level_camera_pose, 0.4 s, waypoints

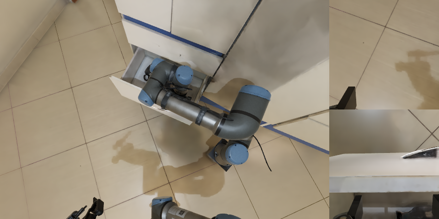R 74 961 308, -4 100 -9, -91 0 41, 73. L -318 767 -208, -38 86 35, 71 3 71, 88. Camera 1269, 0 97 26, 100 0 0
R519740327496600491409500541073 L421692198462586535571503571088

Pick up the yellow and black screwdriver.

R517740324496600491409500541052
